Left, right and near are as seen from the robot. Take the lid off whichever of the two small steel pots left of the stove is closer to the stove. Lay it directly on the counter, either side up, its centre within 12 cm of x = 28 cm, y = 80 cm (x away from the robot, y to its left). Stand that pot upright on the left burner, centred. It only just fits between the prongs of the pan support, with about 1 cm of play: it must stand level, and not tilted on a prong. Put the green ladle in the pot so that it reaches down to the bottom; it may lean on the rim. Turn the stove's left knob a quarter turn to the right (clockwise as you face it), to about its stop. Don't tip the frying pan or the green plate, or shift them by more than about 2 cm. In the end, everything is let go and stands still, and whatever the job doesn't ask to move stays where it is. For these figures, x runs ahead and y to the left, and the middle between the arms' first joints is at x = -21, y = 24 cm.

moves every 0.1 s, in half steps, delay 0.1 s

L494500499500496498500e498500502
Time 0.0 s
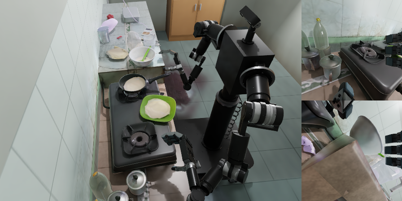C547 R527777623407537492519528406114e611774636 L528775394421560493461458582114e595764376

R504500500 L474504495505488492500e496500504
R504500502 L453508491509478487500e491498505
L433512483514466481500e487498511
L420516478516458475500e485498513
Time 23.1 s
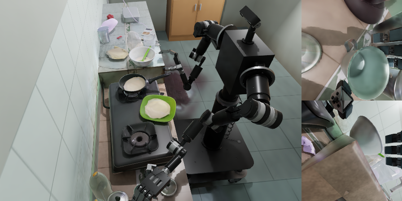C547 R527778623407537492519528406114e611774636 L492810362497600501489501401070e585751451

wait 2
L500488500
L500476500
L500472502
L500472500
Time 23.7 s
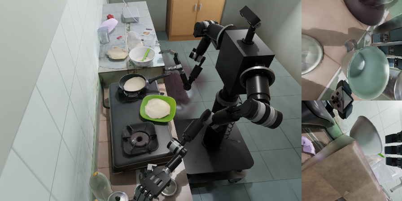C547 R527778623407537492519528406114e611774636 L493808362498600502490501401070e585750452

L498482500
L498494500
hold
hold
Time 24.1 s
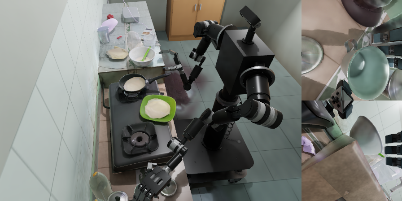C547 R527778623407537492519528406114e611774636 L493806362499600502490502401070e586750453

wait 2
L500498502e500498502
L498492504500502500500e502498502
L493484507500504502500e504498504
L491478511498506502500e505498507
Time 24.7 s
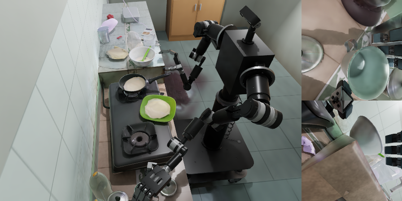C547 R527778623407537492519528406114e611774636 L492804363497600502488502401070e586749453

L490472517498508502500e505496509
L490468519498510502500e507496511
L490464521498510500500e509496513
L492464523498510498500e509494513
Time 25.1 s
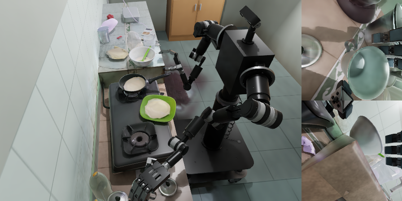C547 R527778623407537492519528406114e611774636 L490796367495600502482501402070e587749455

L493462527500510500500e511494515
L495460528500508498500e511494515
L497462528500506498500e511492515
L499464526500506498500e511492515
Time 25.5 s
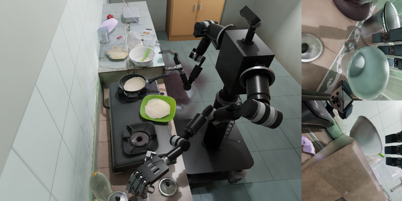C547 R527778623407537492519528406114e611774636 L488787373495600503476502403070e589747458

L504466524500506496500e511492515
L506466523500504496500e511492515
L508468521499502494500e511492515
L510468517e510490517
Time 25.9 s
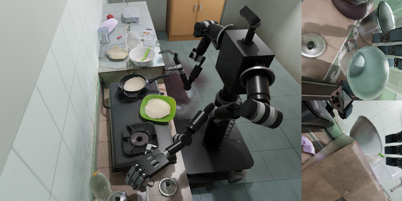C547 R527778623407537492519528406114e611774636 L488779379496600505472504404070e592747461

L513472511500498496500e502480520
L513476509e495472526
L516478504495496493500e491462529
L516480504497496494500e487454535
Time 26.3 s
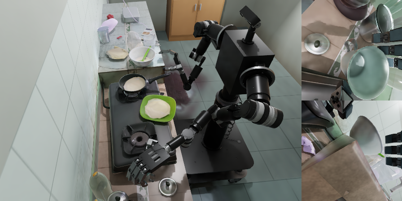C547 R527778623407537492519528406114e611774636 L490773382497600507474506404070e597749461

L516482500497496494500e480448538
L514486499496496496500e478442542
L510490499e476440544
L508494499498496498500e471436545
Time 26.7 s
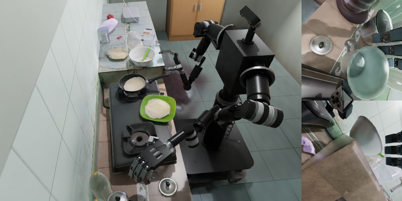C547 R527778623407537492519528406114e611774636 L493769382499600506477506403070e599751461

L504494500e469434547
L504500496e467434547
Le465432547
Le465434547
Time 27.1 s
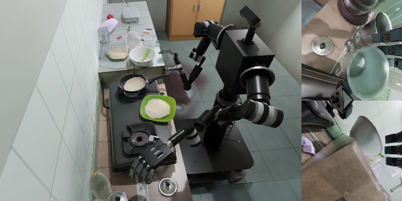C547 R527778623407537492519528406114e611774636 L493769382499600506478506403070e599751460

Le467434547
Le467434547
L491496507500504500500e498504496
L471482525504514504500e494512483
L449464551505528509500e487520469
L432448578505540511500e480526454
L432442602503550510500e475530443
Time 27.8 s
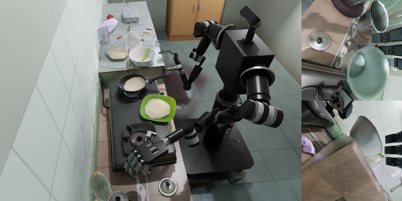C547 R527778623407537492519528406114e611774636 L484762393496599510460508409070e597755454

L444442623501558506500e473532431
L465452633500562502500e471530425
L491468630494562495500e472526421
L516486622491560491500e473520425
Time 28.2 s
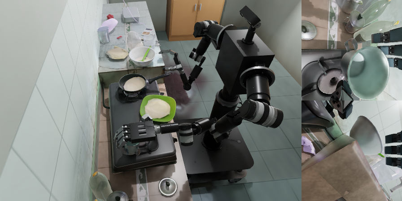C547 R527778623407537492519528406114e611774636 L476752421500599512424507436070e591761440

L532504602487554487500e477516429
L540514580487546487500e480510436
L539518552489534489500e487506452
L525512529493518491500e493502473
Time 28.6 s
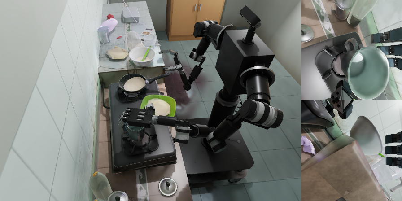C547 R527778623407537492519528406114e611774636 L484754439511599501407511465070e588763427

L509504509496506498500e495500489
hold
hold
hold
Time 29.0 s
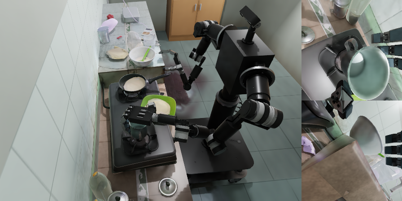C547 R527778623407537492519528406114e611774636 L485755441512599499406512468070e587764425

hold
R500500500500500500486 L500512498
R500500500500500500486 L500524496
L502528496
L502528498
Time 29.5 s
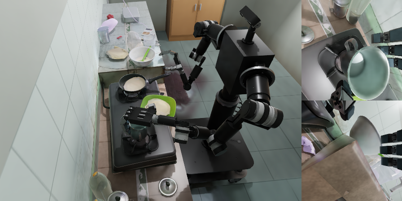C547 R527777623407537492519528406101e611774636 L485758441512599499406511468070e589765424

L502522498502500502500
R500500500500500500488 L502522498
R500500500500500500488 L502528500
Re511500491 L500518500
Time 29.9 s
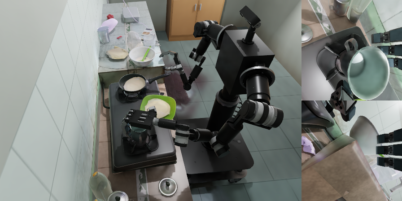C547 R527777623407537492519528406089e612774635 L485763440511599500406510468070e593767423

R500500500500500500487e513500491 L500518500
R500500498500500500489 L500524500
L500518500
R500500500500500500488 L500512500
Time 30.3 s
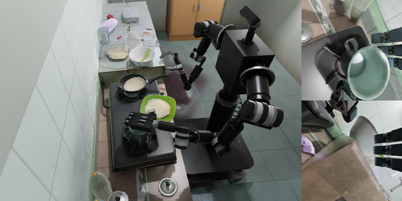C547 R527777623407537492519528406077e613774635 L485768439512599500406511468070e596768422

R500500500500500500489 L500510500
L508506501500500500521
L514502503500500500521
L514502503500500500530
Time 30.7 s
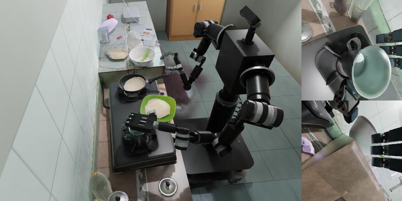C547 R527777623407536492519528406066e613774635 L486768440510599500406510467091e597769422

L512502503500500500524
R504492500 L506488501500500500508
R506482501e519496508 L502478500
R508478499e523494508 L500474500
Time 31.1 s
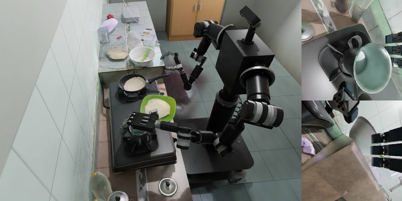C547 R528775623407536492519528406066e614774635 L488767441511599500406510468114e598769422

R508478501 L500472498
R508478501 L500472498
R506478503 L500472500
R506478501 L500472500
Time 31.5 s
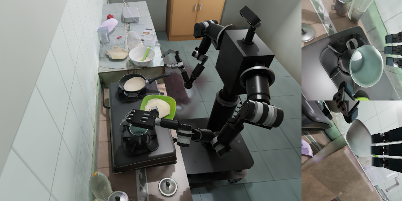C547 R530771623407536492519527406066e617773638 L488761440511599500406510468114e594768423

R506484501 L500478500
R504492500 L498490500
hold
hold
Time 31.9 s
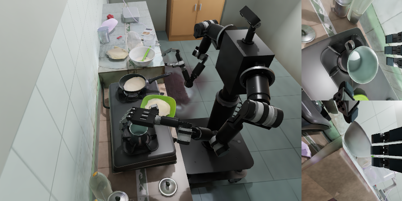C547 R531769623407536492519527406066e618772640 L488758440511599500406510468114e592766424

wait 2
L502502500498502500500e500500498
L504500500492506503500e501502490
L506500501485510507500e502506480
L508502499481516510500e505508470
